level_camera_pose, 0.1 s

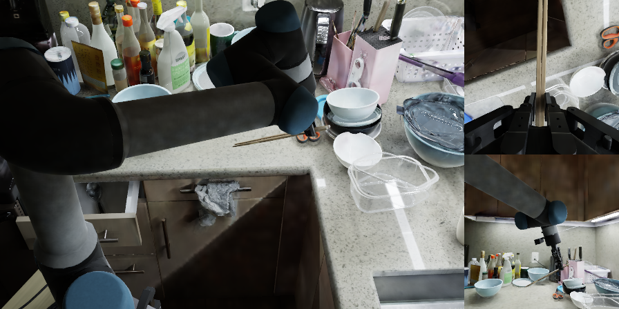R 171 738 816, 32 95 2, 30 -12 95, 11. Camera 1013, 0 71 70, 100 0 0
R543684454532595502530488595011

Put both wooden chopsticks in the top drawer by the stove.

R523687455531595501526490596000
